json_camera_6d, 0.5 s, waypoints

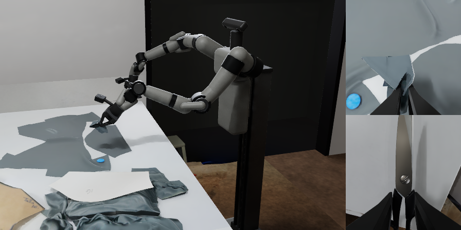R -265 -115 2468, -22 95 21, -56 -30 78, 27. L -326 43 1848, -70 63 35, 14 -36 92, 8. Base. Camera 806, 0 -94 -34
{"right": {"position": [-0.265, -0.115, 2.468], "rotation": [-0.801, -0.054, -0.596, -0.556, -0.298, 0.776], "gripper": 0.027}, "left": {"position": [-0.326, 0.043, 1.848], "rotation": [-0.701, -0.695, -0.160, 0.142, -0.356, 0.924], "gripper": 0.008}, "base": [0.000, 0.000, 0.000]}

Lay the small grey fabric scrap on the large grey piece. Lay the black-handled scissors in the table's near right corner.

{"right": {"position": [-0.267, -0.115, 2.466], "rotation": [-0.801, -0.056, -0.596, -0.556, -0.298, 0.776], "gripper": 0.000}, "left": {"position": [-0.327, 0.041, 1.846], "rotation": [-0.700, -0.696, -0.160, 0.142, -0.354, 0.924], "gripper": 0.000}, "base": [0.006, 0.000, 0.000]}
